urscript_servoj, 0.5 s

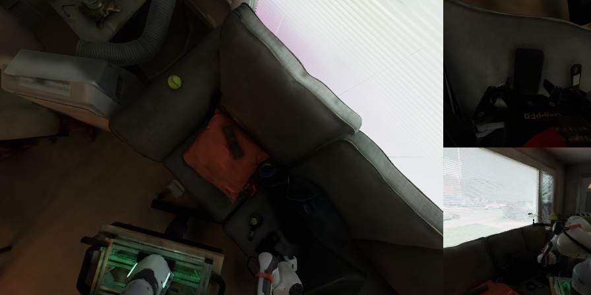R joints -96 80 16 -83 -28 154 -39, 118 -576 25, 5 11 -99, 46 88 12, 89. Camera 556 -174 1133, 7 2 -100, 24 -97 0
servoj([-1.6800, 1.3898, 0.2717, -1.4554, -0.4954, 2.6813, -0.6840])
rq_move(0)

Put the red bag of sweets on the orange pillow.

servoj([-1.6985, 1.2073, 0.2955, -1.6331, -0.4902, 2.6689, -0.6485])
